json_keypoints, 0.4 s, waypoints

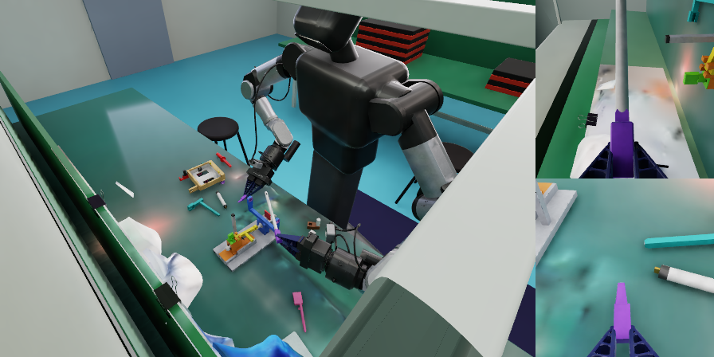R 283 -163 38, 85 31 -44, 34 -94 0, 11. L 352 196 203, 43 -90 0, 0 0 -100, 16. Camera 644 618 871, -39 -65 -65, -86 51 0
{"right": {"points": [181.1, -199.6, 90.5, 277.2, -148.2, 38.1, 287.8, -177.5, 38.0]}, "left": {"points": [300.8, 304.2, 203.2, 351.9, 195.7, 185.4, 351.8, 195.7, 221.2]}}

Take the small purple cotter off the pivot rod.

{"right": {"points": [179.7, -198.8, 72.4, 278.4, -152.5, 21.4, 285.2, -171.3, 21.3]}, "left": {"points": [301.0, 304.4, 203.1, 352.1, 195.8, 193.2, 352.0, 195.8, 213.2]}}
